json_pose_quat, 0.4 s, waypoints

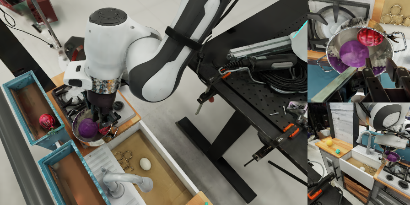R 726 -203 242, 31 1 -95, -19 98 -4, 30. Camera 741 117 815, -29 -42 -86, -83 56 0
{"arm": {"position": [0.726, -0.203, 0.242], "rotation": [0.154, -0.096, 0.983, -0.008], "gripper": 0.030}}

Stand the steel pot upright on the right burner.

{"arm": {"position": [0.735, -0.170, 0.234], "rotation": [0.164, -0.012, 0.986, 0.001]}}
